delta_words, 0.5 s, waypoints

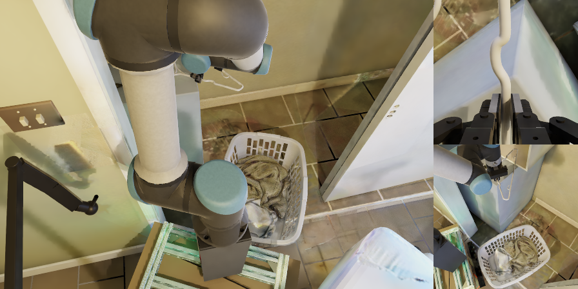R -56 764 792, -15 98 16, -38 9 -92, 8. Camera 1645, 0 83 56, 100 0 0

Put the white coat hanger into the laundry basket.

R right 95 down 14 near 101 tipnear 1 cw 15 tipright 1 close 8
